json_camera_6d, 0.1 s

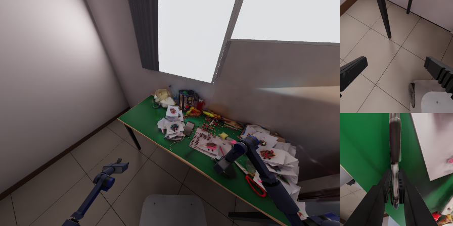R 340 366 642, 3 71 70, 85 -39 36, 10. L -410 443 831, 3 21 98, 100 -1 -2, 82. Base. Camera 746, -2 -72 -69
{"right": {"position": [0.340, 0.366, 0.642], "rotation": [-0.530, -0.580, 0.618, 0.847, -0.392, 0.359], "gripper": 0.010}, "left": {"position": [-0.410, 0.443, 0.831], "rotation": [-0.006, -0.978, 0.210, 1.000, -0.011, -0.025], "gripper": 0.082}, "base": [0.000, 0.000, 0.000]}

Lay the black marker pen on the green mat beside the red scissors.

{"right": {"position": [0.328, 0.389, 0.628], "rotation": [-0.605, -0.533, 0.592, 0.796, -0.424, 0.432], "gripper": 0.004}, "left": {"position": [-0.410, 0.442, 0.831], "rotation": [-0.005, -0.978, 0.209, 1.000, -0.011, -0.026], "gripper": 0.082}, "base": [0.000, 0.000, -0.001]}
